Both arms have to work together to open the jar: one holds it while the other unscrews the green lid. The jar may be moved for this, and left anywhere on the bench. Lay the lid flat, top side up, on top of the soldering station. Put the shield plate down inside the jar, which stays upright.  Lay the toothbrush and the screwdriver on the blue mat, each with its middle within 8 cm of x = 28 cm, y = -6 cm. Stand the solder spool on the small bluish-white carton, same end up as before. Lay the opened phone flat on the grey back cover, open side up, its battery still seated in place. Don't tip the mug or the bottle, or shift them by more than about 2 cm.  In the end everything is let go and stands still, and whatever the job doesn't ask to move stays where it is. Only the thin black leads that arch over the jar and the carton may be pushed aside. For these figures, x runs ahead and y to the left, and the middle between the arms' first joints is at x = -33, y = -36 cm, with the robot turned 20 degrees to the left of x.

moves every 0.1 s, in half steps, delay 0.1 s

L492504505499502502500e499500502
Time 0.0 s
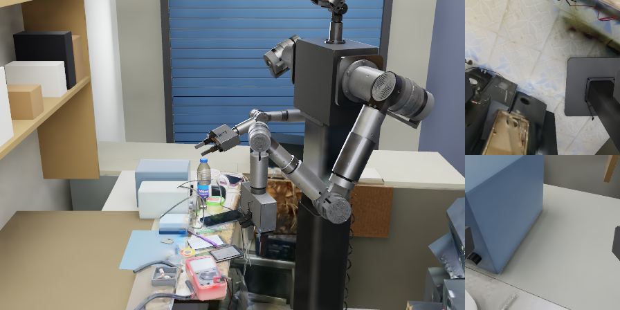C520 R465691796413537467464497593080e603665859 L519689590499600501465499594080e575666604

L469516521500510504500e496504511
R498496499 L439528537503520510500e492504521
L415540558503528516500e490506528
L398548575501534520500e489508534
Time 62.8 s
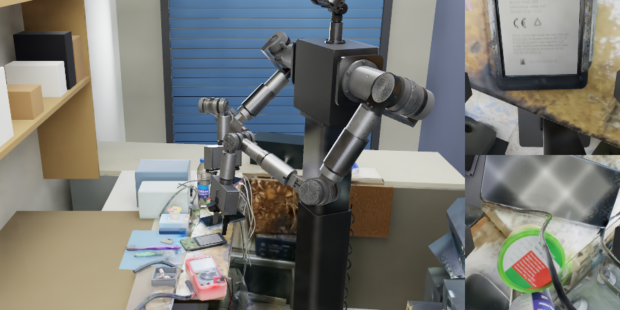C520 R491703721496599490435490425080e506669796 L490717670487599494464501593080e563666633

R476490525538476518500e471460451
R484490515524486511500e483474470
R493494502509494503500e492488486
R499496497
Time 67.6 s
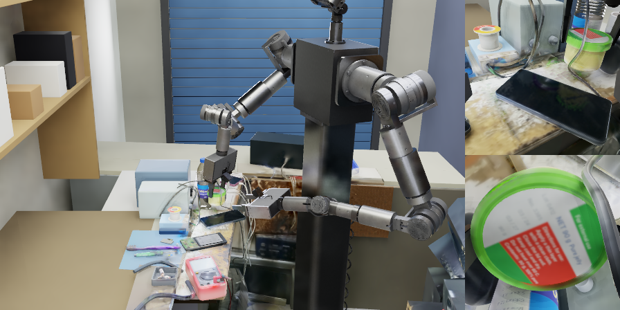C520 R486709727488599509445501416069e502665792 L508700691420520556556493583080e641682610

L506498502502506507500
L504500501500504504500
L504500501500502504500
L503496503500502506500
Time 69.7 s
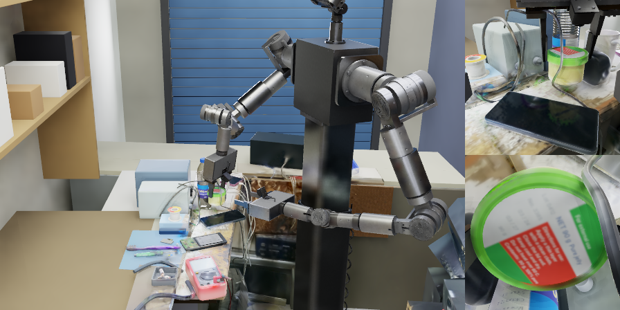C520 R486709727488599509445501416069e502665791 L511698693423507564564501577080e642681608

R509488476498516499490e501490475
R515472454496530499490e501478451
R524460436498538499490e505466429
R533452427498544499490e507458417
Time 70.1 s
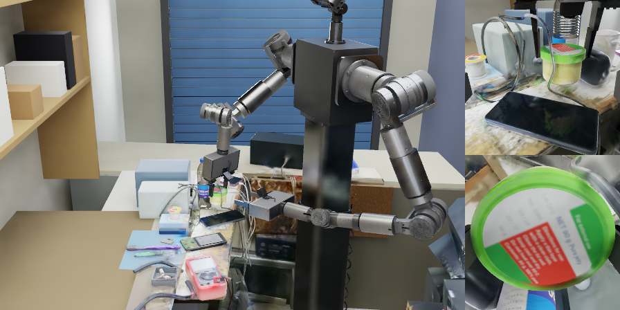C520 R489705719490599511429501430069e503661783 L511698693423507564564501577080e642681608

R538448425498544499490e512454417
R543448430500542500490e515452418
R543454441502538501490e518454428
R536464456504528501490e516464444
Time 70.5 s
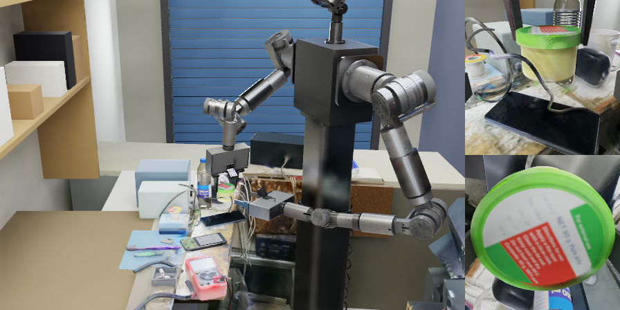C520 R496696707494599513411500455069e505653770 L511698693423507564564501577080e642681608

R524476470502516501490e513476464
R509490486e505492487
R503498497
R500500500
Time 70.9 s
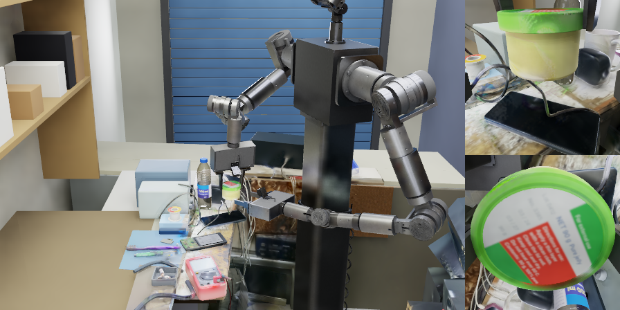C520 R500692702495599515407501464069e507649763 L511698693423507564564501577080e642681608

hold
hold
hold
hold
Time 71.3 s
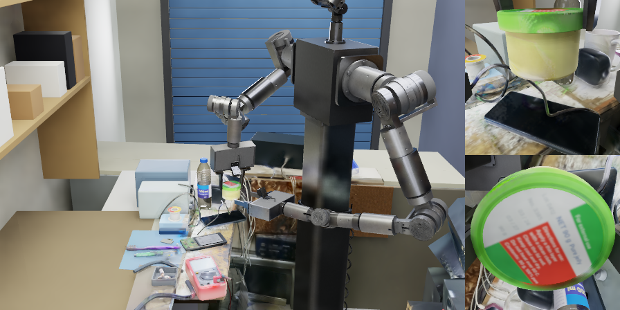C520 R500692702495599515407501465069e507649763 L511698693423507564564501577080e639682610

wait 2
L473502520e470510512
L422500561e417526546
L408488575e403526556
L446482542e443512532
L485490512
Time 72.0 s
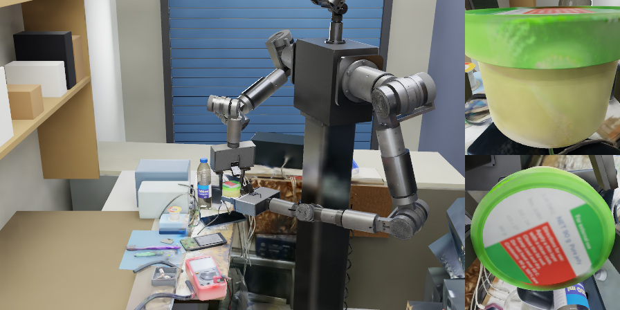C520 R500692702495599515407501465069e507649763 L499698703423507563564501577080e630685616

hold
hold
hold
L500500500500500500491
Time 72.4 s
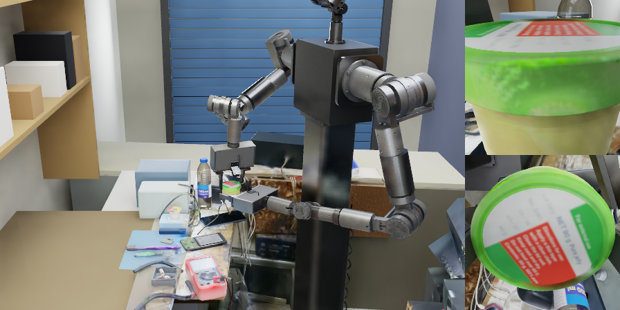C520 R500692702495599515407501465069e507649763 L498697704423506564564501577080e628685617

L500500500500500500491
L500500500500500500481
L500500500500500500481
L500500500500500500481
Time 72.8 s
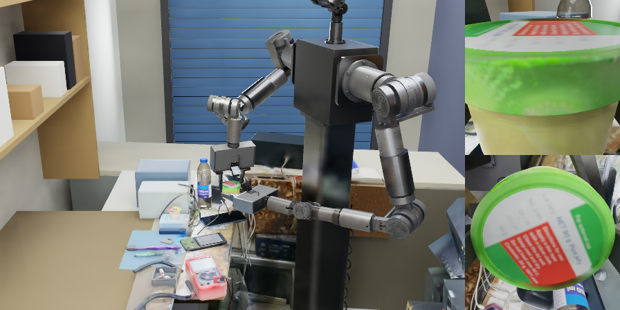C520 R500692702495599515406501465069e507649763 L498697704423507564564501577064e628685617

L500500500500500500491
L500500500500500500491
L500500500500500500491
hold
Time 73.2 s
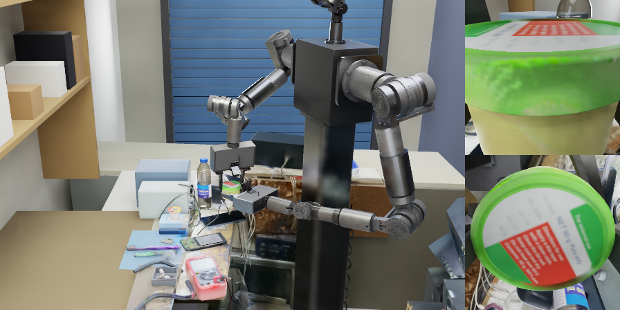C520 R500692702495599515406501465069e507649763 L498697704423507564564501577064e628685617

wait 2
R500500500500484500490
R500500500500466500490
R497500501499460502490
R498500499499460502490
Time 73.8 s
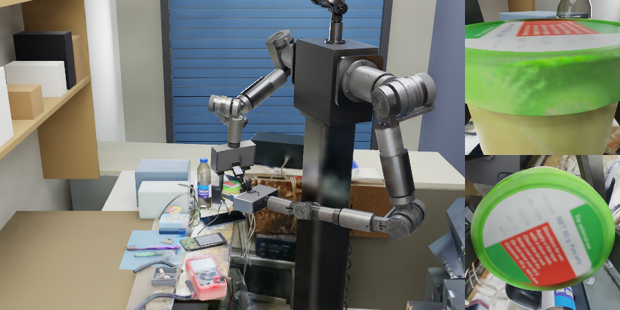C520 R500692702493599514413501451069e506649764 L498697704423507564564501577064e628685617

R497500501500462500490
R499498502500462500490
R499500502500462500490
R498500499500460500490
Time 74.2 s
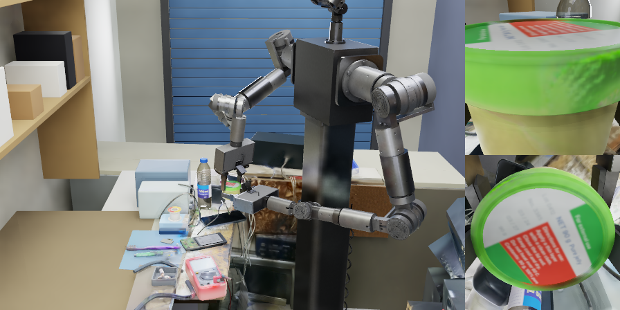C520 R500692702489599511432501427069e503648766 L498697704423506564564501577064e628685617

R498500499499462502490e499506508
R497500501499462502490e501508509
R502500501500462500490
R500500500500462500490
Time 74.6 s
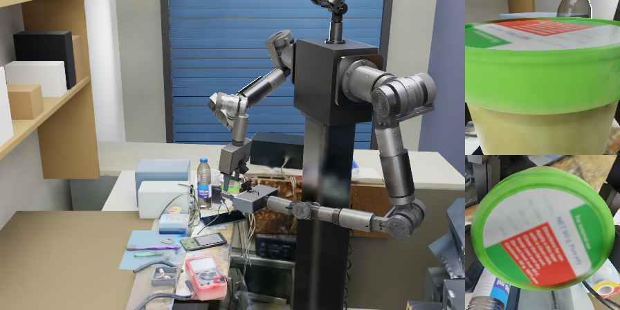C520 R500691702486599507456500410069e501649768 L498697704423506564564501577064e628685617

R498500499500462500490
R497500501500462500490
R498500499500462500490e503510510
R497500501500462500490e507514509
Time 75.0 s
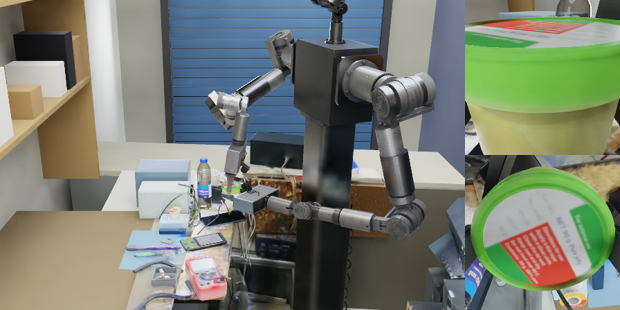C520 R500692702485599503485500401069e498649771 L498697704423506564564501577064e628686617

R503498499500464500490
R502498501500462500490
R500498500500462500490
R497498501500462500490e500510513
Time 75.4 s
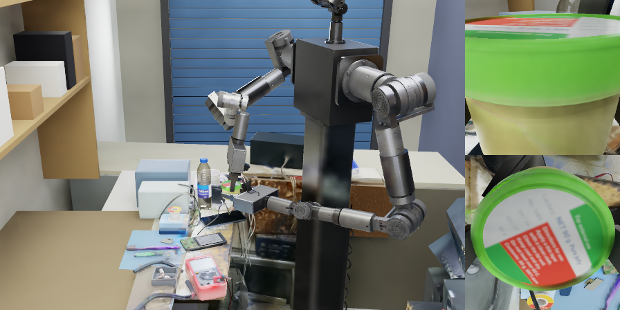C520 R500691702485599499514501401069e498650773 L498697704423507564564501577064e628685617

R497498501499462502490e506514513
R503498499498464499490
R502498501500462500490
R497498501500462500490
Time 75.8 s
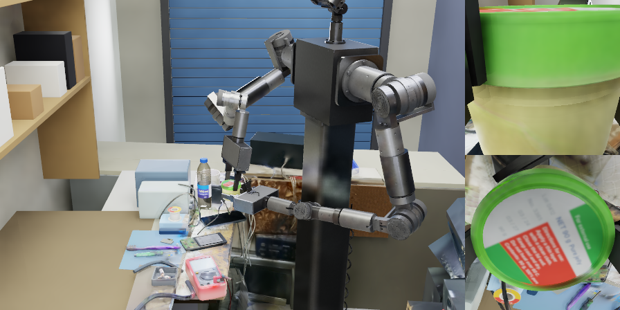C520 R500691702486599494542500409069e497651775 L498697704423507564564501577064e628685617

R497494501500480500490e509510503
R497492501e521516495
R505484498
R503474499
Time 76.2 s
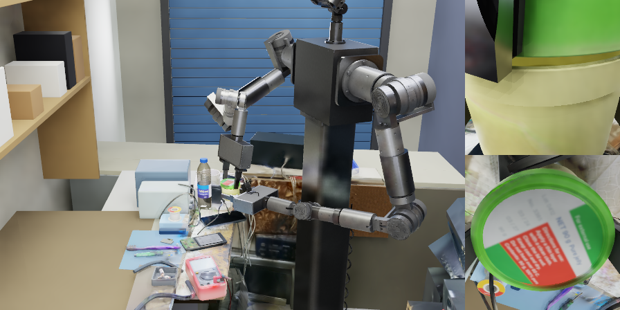C520 R500689702487599492554501416069e497652776 L498697703423507563564500577064e628685617

R501470498
R501478498e510500489
R501490498e514506492
R505500498
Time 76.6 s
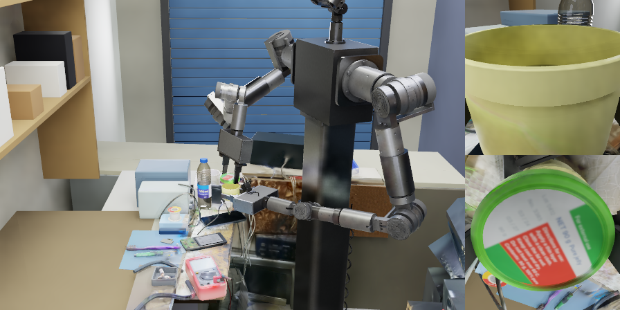C520 R499685702487599492553501415069e498651774 L498697703423507563564501577064e628685617

R500500500
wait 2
R480500497498504499490e497498501
R426500494496518500490e491496507
R359502501496534500490e480490514
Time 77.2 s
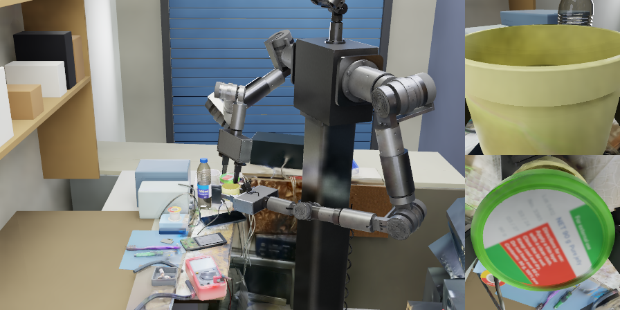C520 R496684701487599491551499414069e498651774 L498697703423507563564501577064e628685617

R308506523496546499490e473486522
R284516554498552499490e469484527
R290526583501550498490e468482529
R321534598503542497490e471484528
